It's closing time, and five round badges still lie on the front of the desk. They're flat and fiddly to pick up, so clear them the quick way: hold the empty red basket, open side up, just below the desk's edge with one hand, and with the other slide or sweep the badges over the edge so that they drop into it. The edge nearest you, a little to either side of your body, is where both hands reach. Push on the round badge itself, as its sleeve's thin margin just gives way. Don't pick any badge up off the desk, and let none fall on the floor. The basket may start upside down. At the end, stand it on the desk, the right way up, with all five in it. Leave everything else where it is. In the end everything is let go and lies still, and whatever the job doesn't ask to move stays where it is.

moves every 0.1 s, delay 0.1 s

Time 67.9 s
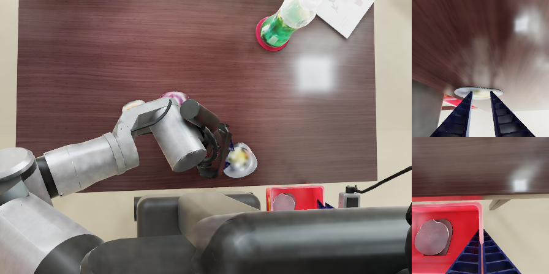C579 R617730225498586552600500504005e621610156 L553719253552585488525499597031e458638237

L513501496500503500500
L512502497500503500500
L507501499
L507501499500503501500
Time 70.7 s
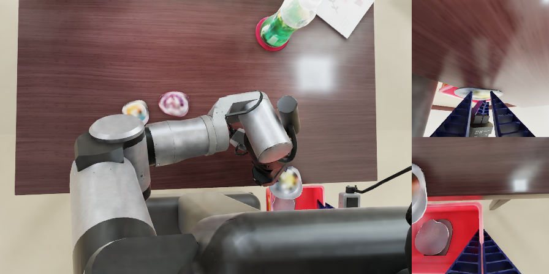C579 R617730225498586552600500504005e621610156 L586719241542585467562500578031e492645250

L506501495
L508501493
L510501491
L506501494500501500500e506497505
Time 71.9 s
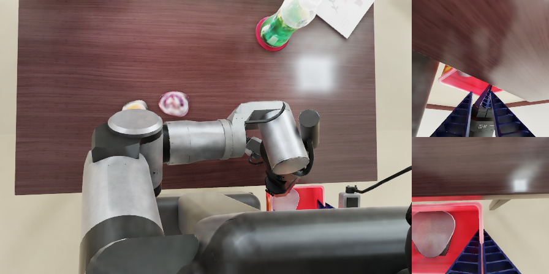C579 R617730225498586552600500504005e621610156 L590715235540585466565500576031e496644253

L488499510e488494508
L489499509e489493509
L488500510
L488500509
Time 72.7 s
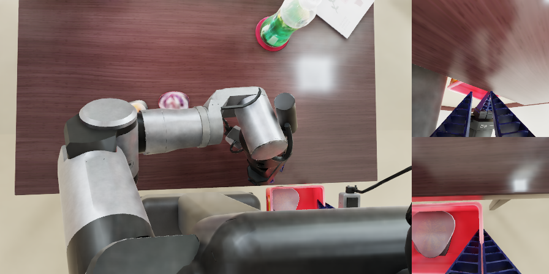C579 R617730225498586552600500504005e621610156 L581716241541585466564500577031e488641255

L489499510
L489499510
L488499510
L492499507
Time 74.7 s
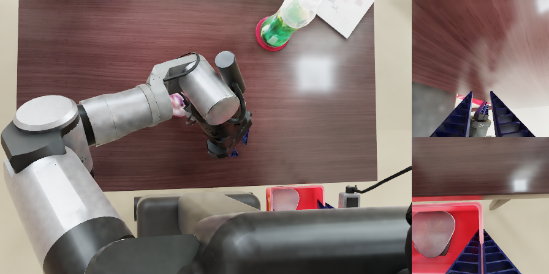C579 R617730225498586552600500504005e621610156 L558715257543585469559500581031e470636255

L493499507
L489499509
L487500511
L487500510500498500500
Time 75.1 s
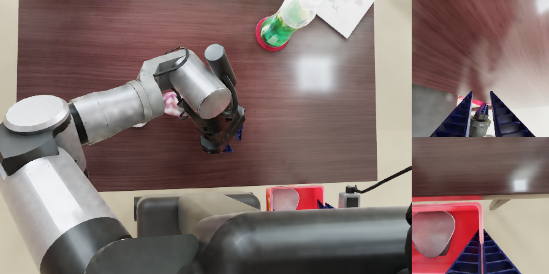C579 R617730225498586552600500504005e621610156 L554715260543585469559500581031e467634255

L487499510
L487500510
L488499510
L491500507
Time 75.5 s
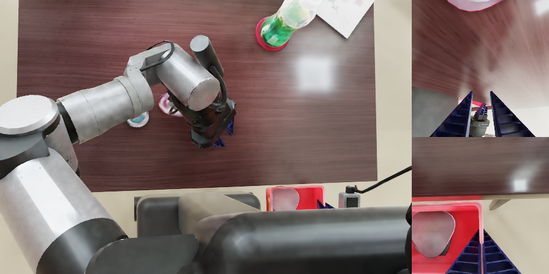C579 R617730225498586552600500504005e621610156 L550715263544585469558500581031e465633254

L492500508500498500500
L490499509
L487499511
L487499510
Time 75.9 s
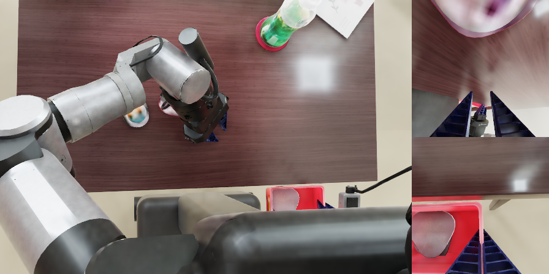C579 R617730225498586552600500504005e621610156 L545715266544584470557500582031e463632254

L487500510500498501500
L487499510
L487499510
L491499508
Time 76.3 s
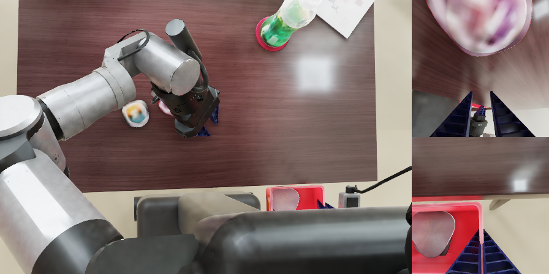C579 R617730225498586552600500504005e621610156 L540715269544585470556500583031e461631254

L492499508
L490499509500499500500
L487499511e496500496
L487499511501498500500
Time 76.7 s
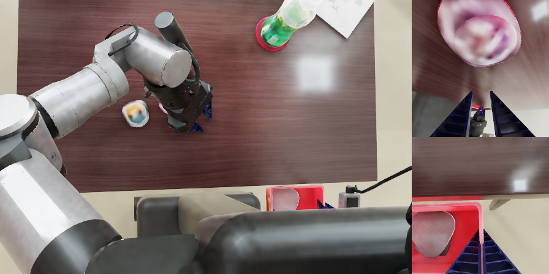C579 R617730225498586552600500504005e621610156 L536715272544585470556500583031e460630254

L488500510
L487500510
L487499510
L491498508
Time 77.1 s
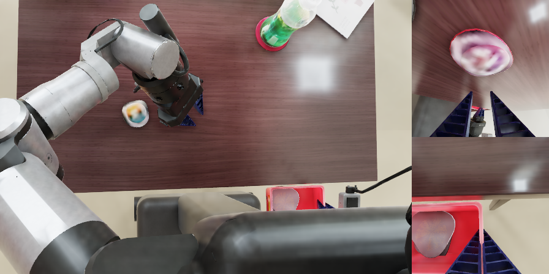C579 R617730225498586552600500504005e621610156 L531716275544585471555500584031e459630253

L492498508500498500500
L490499509
L486499510
L487499510
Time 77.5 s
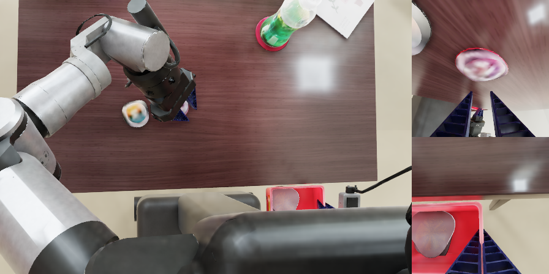C579 R617730225498586552600500504005e621610156 L527716278545585472554500584031e458629253

L488499511
L487499511500498500500
L487498511
L491498508
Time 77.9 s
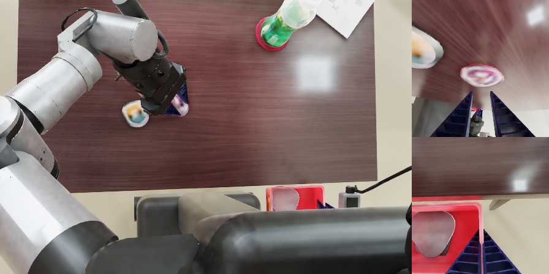C579 R617730225498586552600500504005e621610156 L522716281545585472553500585031e457628254

L493499507
L492499507
L492499508
L492499508500498500500
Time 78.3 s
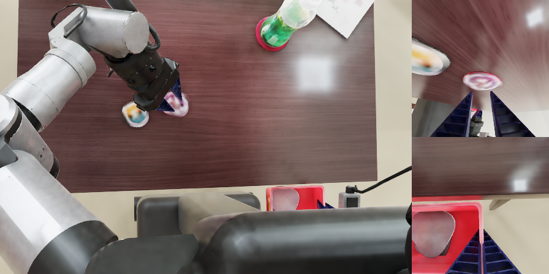C579 R617730225498586552600500504005e621610156 L519716283545585472553500585031e457627254

L493499507
L494499506
L494499506
L495499506
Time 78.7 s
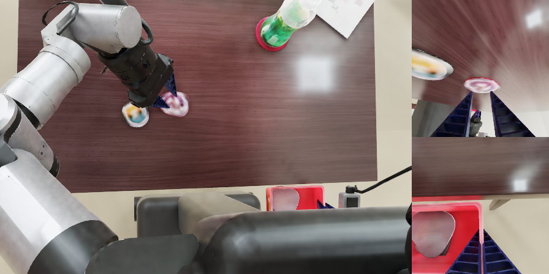C579 R617730225498586552600500504005e621610156 L516716285545585473552500586031e457627254

L496499505
L497498505
L497498505
L497498505
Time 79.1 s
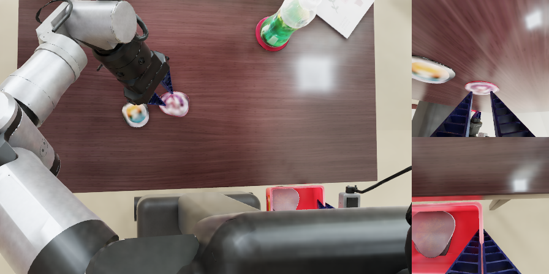C579 R617730225498586552600500504005e621610156 L514716287545585473551500586031e458627255

L499499503
L500500503
L500502503
L499502503
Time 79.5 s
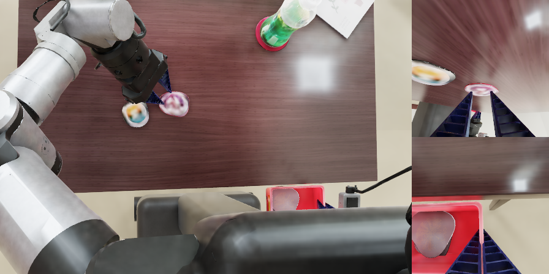C579 R617730225498586552600500504005e621610156 L513717287545585473551500586031e458627255

L499502503
L498502503
L499501503
L500501502
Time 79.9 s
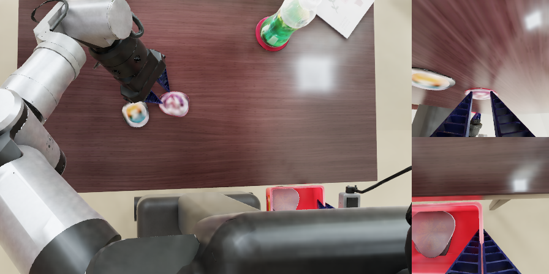C579 R617730225498586552600500504005e621610156 L512718288545585473551500586031e459627256

L501500502
hold
L501499502
hold
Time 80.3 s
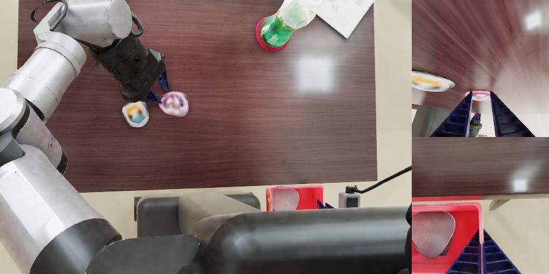C579 R617730225498586552600500504005e621610156 L512719288545585473551500586031e460628256

hold
L503499500
L505499499
L508500496
L510501492
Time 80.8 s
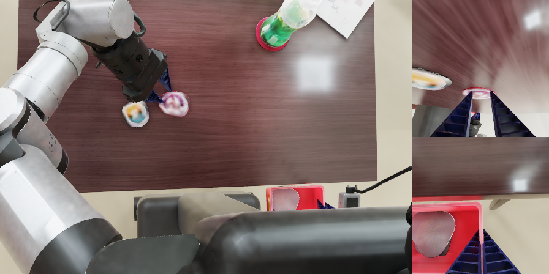C579 R617730225498586552600500504005e621610156 L514718288546585473551500586031e460628256

L511501491
L510501491
L511501491
L506501493
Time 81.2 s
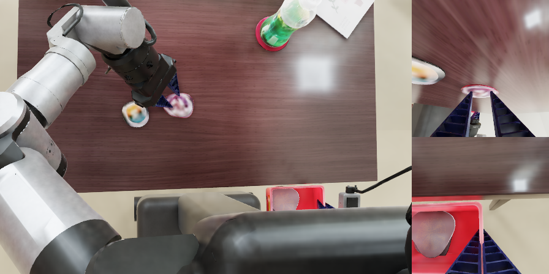C579 R617730225498586552600500504005e621610156 L519718285546585473551500586031e459628255

L506501494
L509501493
L512501490
L512502490
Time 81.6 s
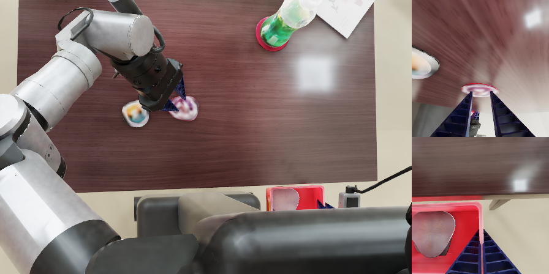C579 R617730225498586552600500504005e621610156 L522718283546585473551499586031e459629254

L507502493
L507502492
L510502491
L512502489
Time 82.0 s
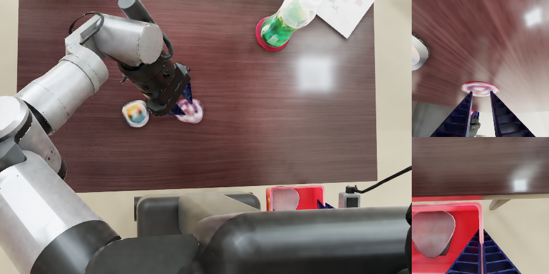C579 R617730225498586552600500504005e621610156 L526718281546585474551499586031e459630254

L512502489
L507502492
L507502492500502500500
L509502491
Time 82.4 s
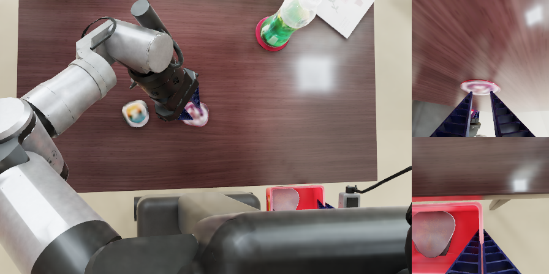C579 R617730225498586552600500504005e621610156 L530718279546585473551499586031e460630253

L512502489
L512502489
L507502492
L507502492
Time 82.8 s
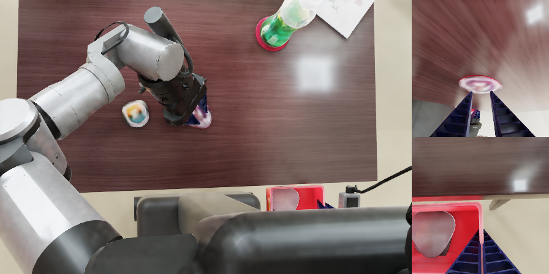C579 R617730225498586552600500504005e621610156 L535718276546585473552499585031e461631253

L509502491
L512502489499501501500
L512502489e507507497
L507501494e504506496
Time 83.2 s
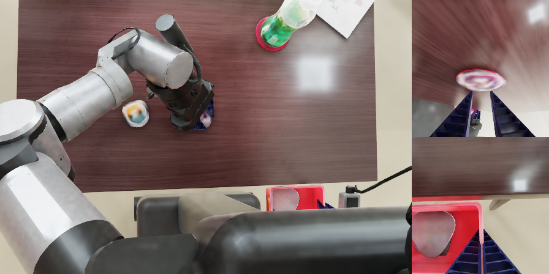C579 R617730225498586552600500504005e621610156 L539718273545585473552500585031e462632253

L508500494
L509500494500501500500
L513500490
L512501491
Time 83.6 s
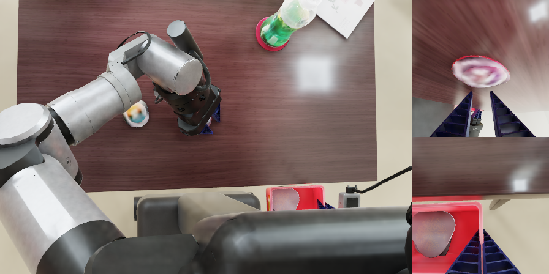C579 R617730225498586552600500504005e621610156 L543719270545585472553500585031e464635252

L508500494
L507500494
L509501492
L513501490
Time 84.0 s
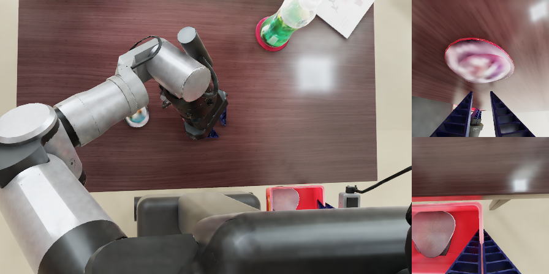C579 R617730225498586552600500504005e621610156 L547719268545585472554500584031e466635252

L512501490500501500500
L507500493
L507500494
L510501493500501500500
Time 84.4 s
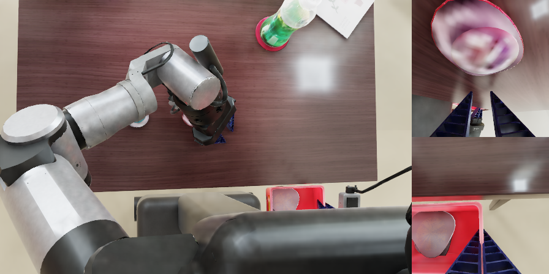C579 R617730225498586552600500504005e621610156 L551719265544585472554500584031e468637252

L513500490
L512500491
L508500494
L508501494
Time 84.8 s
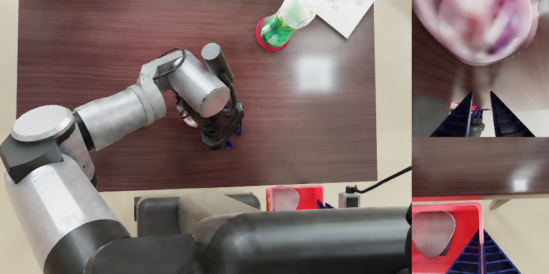C579 R617730225498586552600500504005e621610156 L556719262544585471555500584031e470638252

L509501493500501500500
L512500490
L512500491
L508500494500501500500
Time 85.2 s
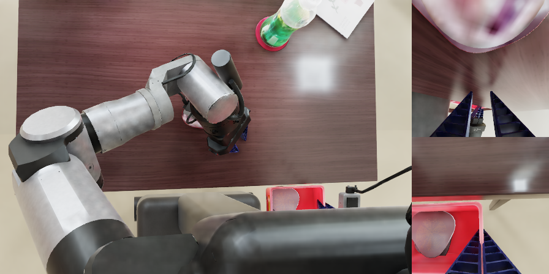C579 R617730225498586552600500504005e621610156 L559719260544585471556500583031e472639252

L507501494
L509501493500501500500
L512500491
L512501491500501500500
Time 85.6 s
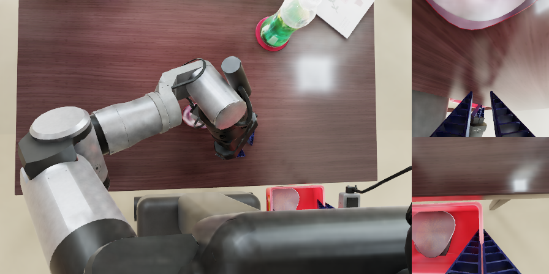C579 R617730225498586552600500504005e621610156 L564719257544585470557500582031e475640252

L507500494
L507500495
L509501493500501501500e509506496
L512500490e511506496
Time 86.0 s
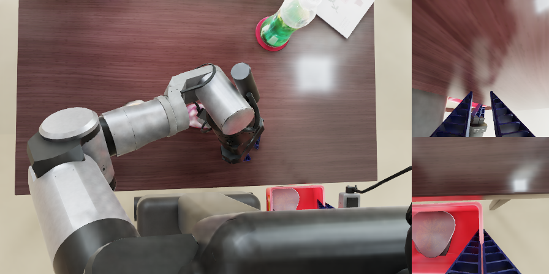C579 R617730225498586552600500504005e621610156 L568719254543585470558499582031e477641252

L511500491499501500500
L506501495
L506501495
L508501492
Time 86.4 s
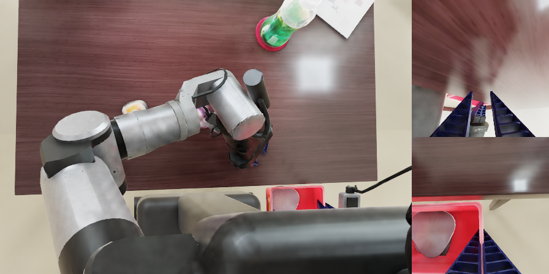C579 R617730225498586552600500504005e621610156 L572719252543585469559500581031e481643251

L511501490500502500500
L511501490
L506501495
L506501494500501501500
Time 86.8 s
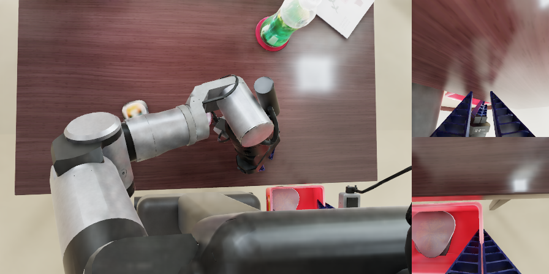C579 R617730225498586552600500504005e621610156 L576719249543585468560500580031e484644251

L509501492
L511500490500502500500
L510501491
L506501495
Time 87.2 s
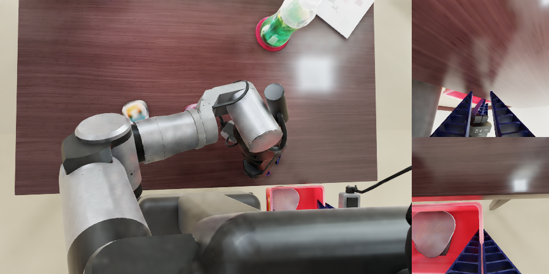C579 R617730225498586552600500504005e621610156 L580719245542585468561500579031e488645250

L506501494500502500500
L508502492
L511501490500502500500
L510501491500502501500e511498505
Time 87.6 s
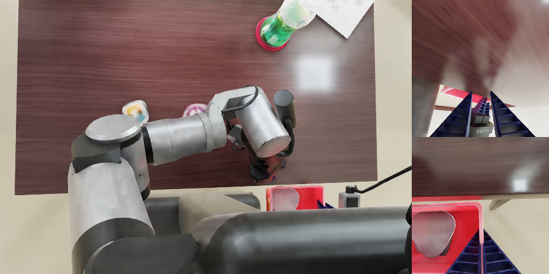C579 R617730225498586552600500504005e621610156 L584719242542585467563500578031e491645250

L506501495e507496507
L506501494
L508501492
L511500490
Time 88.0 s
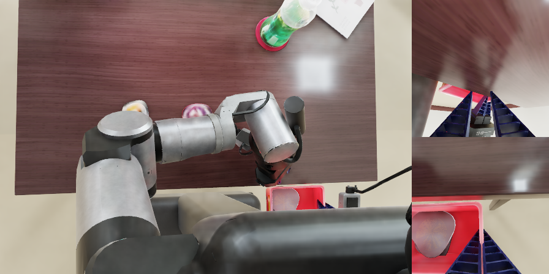C579 R617730225498586552600500504005e621610156 L587719240541585466564500577031e494645251

L508501492
L508501491
L509501490e509498503
L510501489e509497504
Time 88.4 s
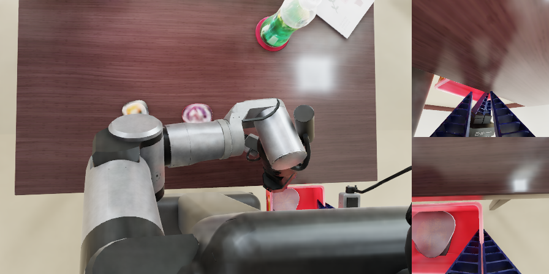C579 R617730225498586552600500504005e621610156 L591719236541585466564500577031e498645251

L502494497
L495486503
L489490506
L488496506
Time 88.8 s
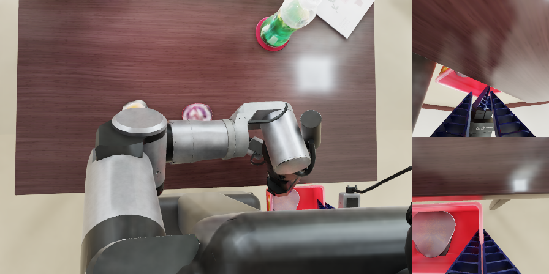C579 R617730225498586552600500504005e621610156 L592716235541585466564500577031e497644253

L486500506
L487500506500498500500
L486500506
L487500506
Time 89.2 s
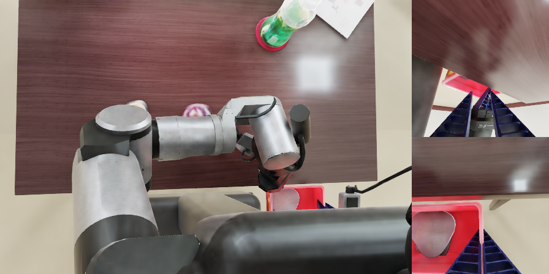C579 R617730225498586552600500504005e621610156 L586715238541585467563500577031e492643254

L487500506500498500500
L492500504
L492500504
L489499506500499499500
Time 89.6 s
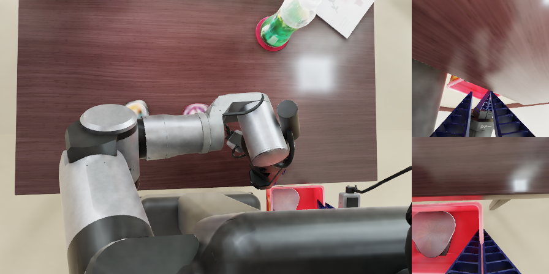C579 R617730225498586552600500504005e621610156 L582715240541585467562500578031e488643254

L486500507500498500500
L487500506
L488500505499498500500
L487500506
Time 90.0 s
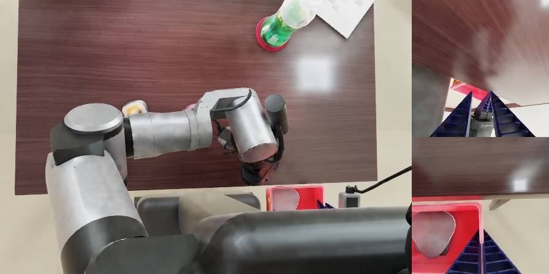C579 R617730225498586552600500504005e621610156 L576715242542585468561500580031e482642253

L487500506500498500500
L491499505
L491500504500499500496
L488500505500498499500
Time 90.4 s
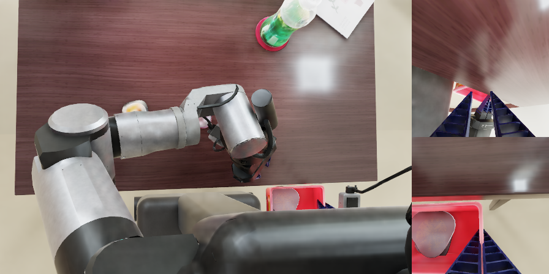C579 R617730225498586552600500504005e621610156 L572715244542585469559500581030e478640253

L486500506
L487499506
L488499506500498500500
L487500506
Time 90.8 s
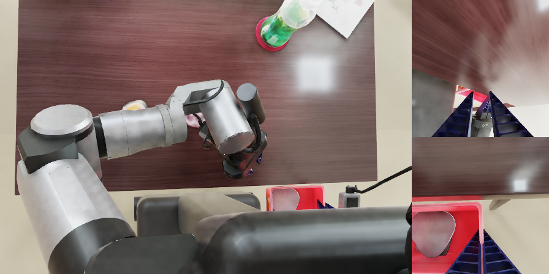C579 R617730225498586552600500504005e621610156 L566715247544585470558500582028e473639252

L487500506
L490500505500498500500
L490500505
L488500505
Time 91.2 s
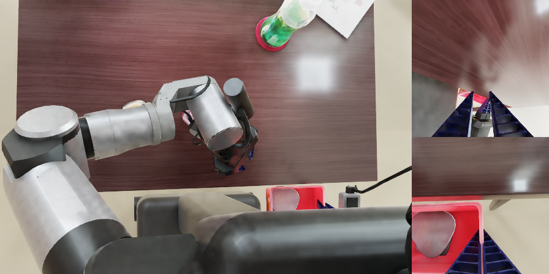C579 R617730225498586552600500504005e621610156 L562715249544585471556500583028e469638252

L487500507500498500500
L487500506
L487500506500498500500
L487500506
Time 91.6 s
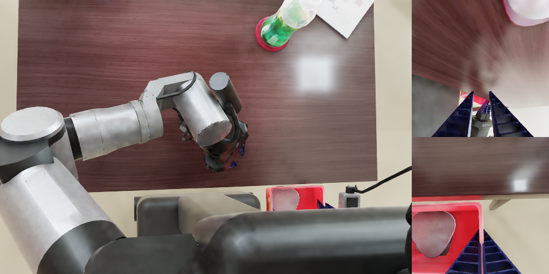C579 R617730225498586552600500504005e621610156 L557715251544585471555500584028e465636251

L487500506500498500500
L490500505
L490500504
L489499505499499500500
